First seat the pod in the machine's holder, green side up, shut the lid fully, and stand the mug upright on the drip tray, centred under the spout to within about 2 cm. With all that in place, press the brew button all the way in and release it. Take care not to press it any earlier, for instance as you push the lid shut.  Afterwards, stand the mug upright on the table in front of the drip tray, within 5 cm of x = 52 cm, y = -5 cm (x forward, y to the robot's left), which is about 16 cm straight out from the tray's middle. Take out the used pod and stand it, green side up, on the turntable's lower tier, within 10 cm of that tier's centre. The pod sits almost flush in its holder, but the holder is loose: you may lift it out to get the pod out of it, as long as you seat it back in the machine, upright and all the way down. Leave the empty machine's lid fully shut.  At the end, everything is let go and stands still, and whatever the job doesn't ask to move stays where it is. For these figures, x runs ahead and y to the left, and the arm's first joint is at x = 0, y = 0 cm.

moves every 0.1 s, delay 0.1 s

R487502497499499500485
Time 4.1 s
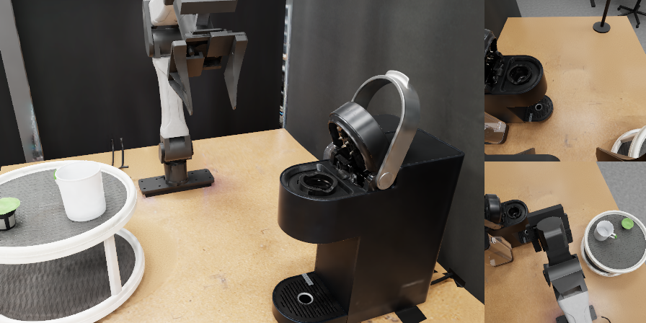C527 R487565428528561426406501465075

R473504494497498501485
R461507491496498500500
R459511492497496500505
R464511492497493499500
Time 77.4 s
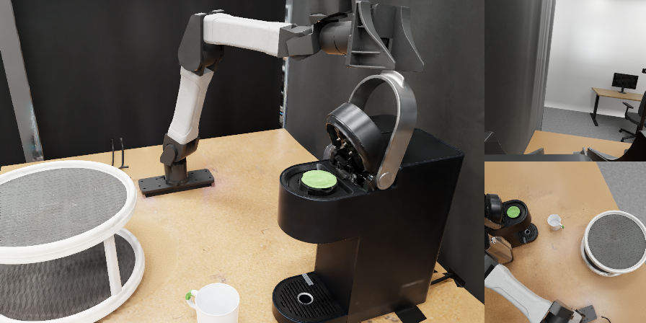C527 R561539411539479410408484464053

R482494516502497506500
R466494516506492505500
R462492514506491502500
R458497505507489501500
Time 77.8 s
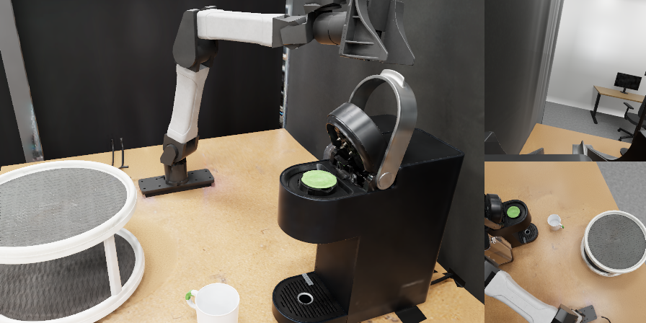C527 R557538416543484411410480460053

R462510499509486502500
R470527495512484506500
R474538491514481507500
R478541491516478507500
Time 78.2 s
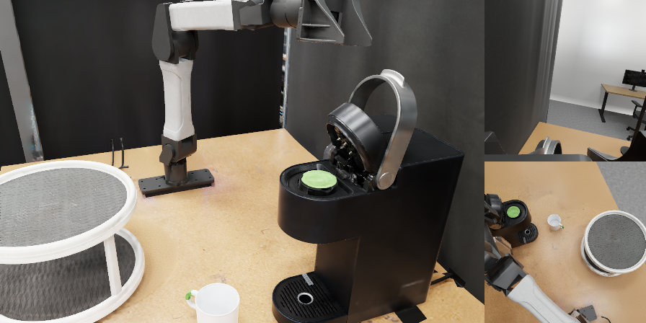C527 R541533414550487414414484452053

R483539494514479506500
R484539496515478506500
R485540498515475506500
R490534501513478505500
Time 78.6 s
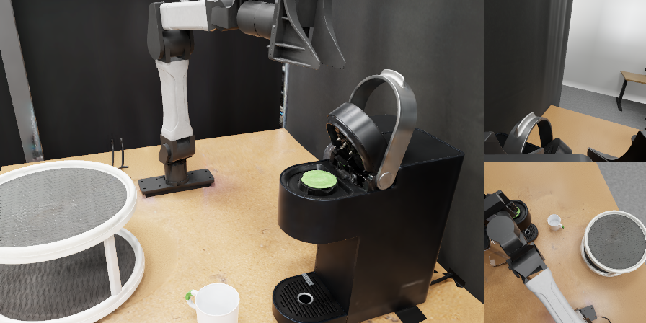C527 R531542409562500422422487438053

R487536499514478506500
R489539500515476507500
R487543497516473509500
R481548493517473510500
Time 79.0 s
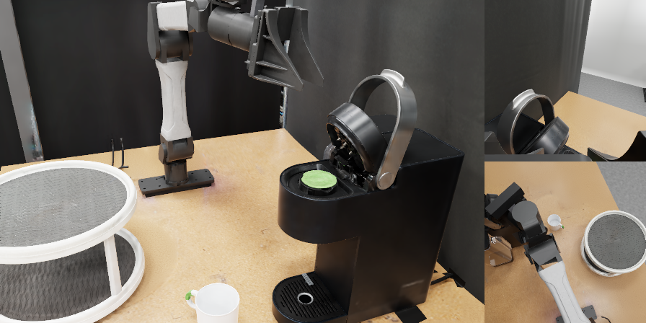C527 R524548407575512435435492424053

R481551493516474511500
R483548497515476510500
R488540501512479508500
R498534503508485505500
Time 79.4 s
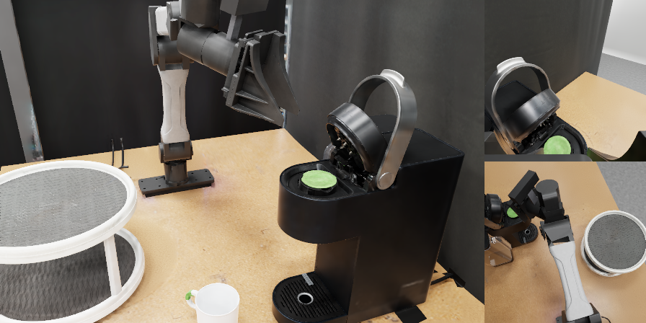C527 R516560401584529454452498412053

R506529504505489502500
R510526502503493501500
R507523498502495500500
R508521496501496500500
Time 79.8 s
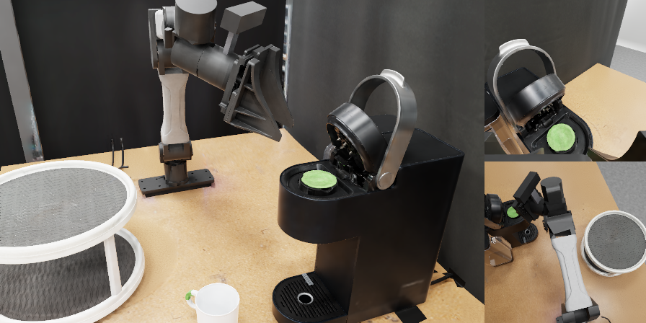C527 R516565402586532460458501409053

R509518495500497500500
R509517494
R509519494
R508519492
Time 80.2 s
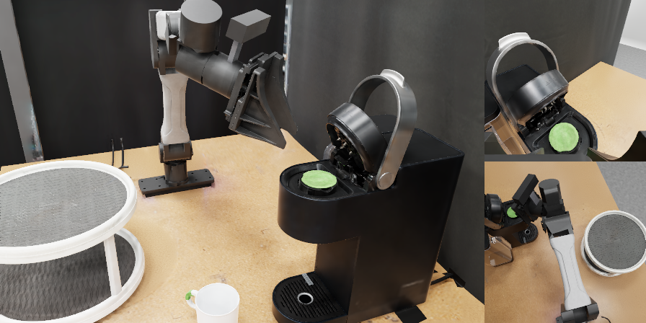C527 R518567402587532462459501409053

R507520491
R506518492
R505517492
R503517492
